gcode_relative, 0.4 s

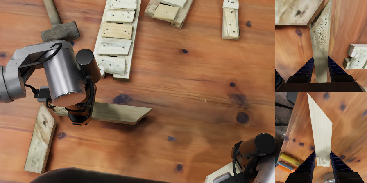R 238 -292 63, 0 0 -100, 82 58 0, 45. L 344 131 42, 0 0 -100, 100 0 0, 46. Camera 141 -32 863, 32 4 -95, 13 -99 0

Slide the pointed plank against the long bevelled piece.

T1 G91 G1 X0.0 Y0.0 Z0.0 A0.0 B0.0 C0.0 S0.0
T2 G91 G1 X-0.2 Y0.4 Z-9.4 A0.0 B0.0 C0.0 S0.2
